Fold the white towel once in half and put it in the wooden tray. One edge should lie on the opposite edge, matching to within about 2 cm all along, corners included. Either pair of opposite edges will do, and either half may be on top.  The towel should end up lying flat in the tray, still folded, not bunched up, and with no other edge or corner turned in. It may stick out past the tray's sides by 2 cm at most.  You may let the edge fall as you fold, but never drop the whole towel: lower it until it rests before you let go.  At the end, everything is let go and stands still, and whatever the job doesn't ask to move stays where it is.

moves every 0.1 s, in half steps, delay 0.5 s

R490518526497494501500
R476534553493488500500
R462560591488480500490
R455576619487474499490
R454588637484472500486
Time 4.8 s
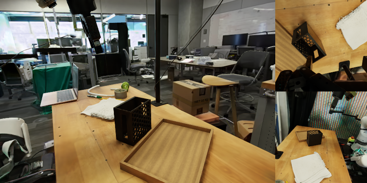C517 R464506386514596523462483591087e359439299

R457590644484470500494
R458588649483470502489
R461586653485470503494
R462586655486470504489
R461588657486470504494
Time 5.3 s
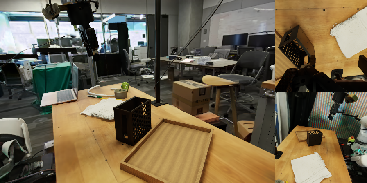C517 R455516399511598519451489586076e364437304

R460588659487470506488
R459590661487470506494
R460588662489470507488
R462588658489472507494
R467576638489476507491
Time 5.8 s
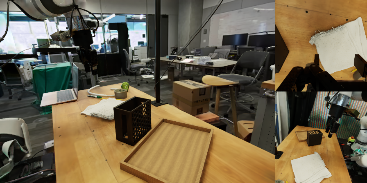C517 R444533424507599510434497575059e381437318

R473566620489480507500
R488538581490488506500
R499516550494496503500
R508498526
R510490510
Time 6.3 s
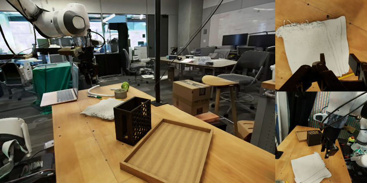C517 R435548447503600504421500561047e398442335

R507488504
R505490503
R503494502
hold
hold
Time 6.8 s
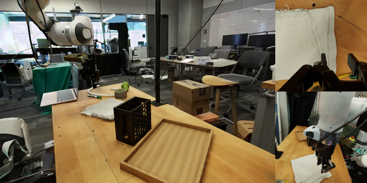C517 R432556459499600501417498555043e407451347

hold
hold
hold
hold
hold
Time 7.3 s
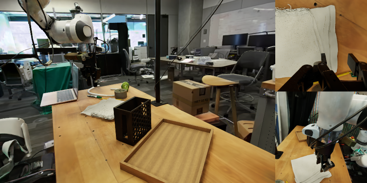C517 R433554459500600500417500556043e407451348

hold
R495522509
R493546517
R488582530
R485608542503498499500
R491620541
R498624536
R504604525
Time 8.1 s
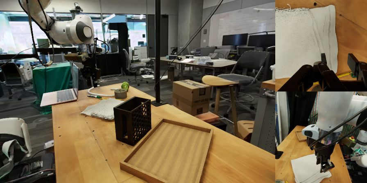C517 R433556460500600499417500556043e408452349

R509582521
R509558517
R510542515
R509524512
R510512510
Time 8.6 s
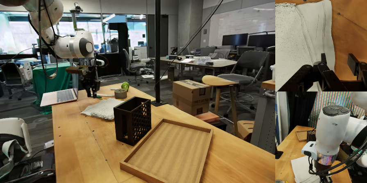C517 R429576464500600498417501555043e412460356

R508504509505500499460
R508504509505500499460
R508506507504500498460
R505506503503500499470
R501508503503500499480
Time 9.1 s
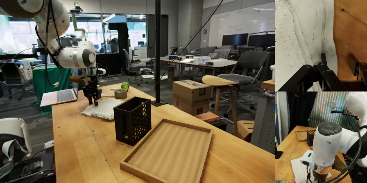C517 R429584464499600498417500555043e414464360

R499508497500500500490
R498508496500500500490
R499506495500500500490
R499506495
R499506495
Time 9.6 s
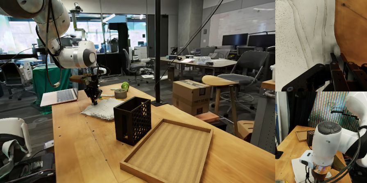C517 R430584466500600500417500555010e414465360

R499506495
R499506495
R499506495
R499506495
R499506495
R499506495
R499506495
R499506495
R499506495
R499506495
R499506495
R497506494
R497506494
R497506494
R497506494
R503472490
R508438486
R519406479
R531376470
R545362454499498506490
R552362442499498509490
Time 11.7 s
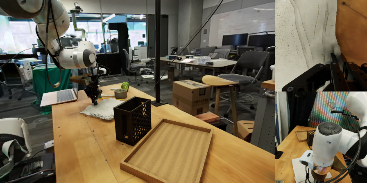C517 R431584466501600500417501555009e413464360

R559376433503498515490
R561392426505496519490
R560412424508496523490
R555428423508496523490
R540442435507494520490
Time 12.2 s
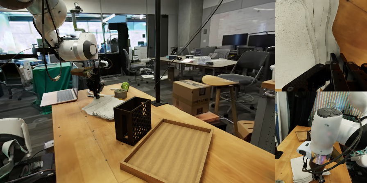C517 R437572465502600502417500556009e412460356

R537456436507494520490
R536466438507494520490
R530472443508494518490
R535486444508494518490
R536498445509494521490
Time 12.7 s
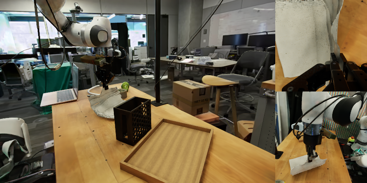C517 R453558456493599508418490557009e414453346

R528500451508494518490
R528514456510494519490
R523522465510494519490
R520526472511494520490
R513516485509494517490
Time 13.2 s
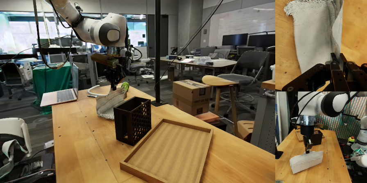C517 R464557446484598513420480556009e418452340

R509510492509496512490
R505504499507496508490
R504500505508496507490
R506498506507496504490
R506496506507496504490
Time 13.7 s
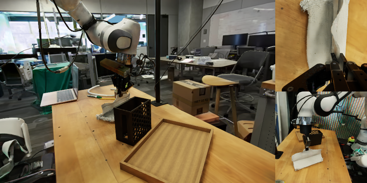C517 R473565437475596516422470555009e423454337

R509496505507496504490
R507498504507496504490
R507500504507496504490
R506500506506496506490
R500498507506496506534
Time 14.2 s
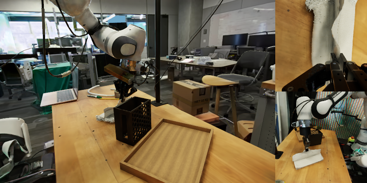C517 R475569435473595517422469554009e426456337

R497494510504496505534
R496490511505496503534
R498484512505496503524
R498480512505496503514
R498478511505496503505
